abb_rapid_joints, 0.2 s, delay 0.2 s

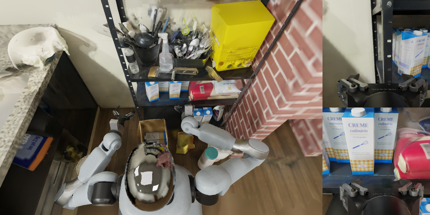R joints -7 35 -45 118 95 -14 62, 595 -183 463, 86 2 -50, 2 -100 1, 94. L joints 66 -42 -18 -133 -57 31 -35, 536 208 524, 96 -14 -26, -15 -99 -1, 102. Camera -103 -37 1483, 54 1 -84, -1 -100 -2
T_ROB_R: MoveAbsJ [-7.1,34.7,-45.2,118.4,94.5,-13.8,62.4], vmax, fine, tool0;
T_ROB_R: g_MoveTo 94.0;
T_ROB_L: MoveAbsJ [66.1,-42.4,-17.8,-132.6,-57.5,31.3,-35.1], vmax, fine, tool0;
T_ROB_L: g_MoveTo 101.8;

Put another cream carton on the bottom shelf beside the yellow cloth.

T_ROB_R: MoveAbsJ [1.8,48.0,-40.6,112.4,105.0,-20.1,75.2], vmax, fine, tool0;
T_ROB_R: g_MoveTo 95.1;
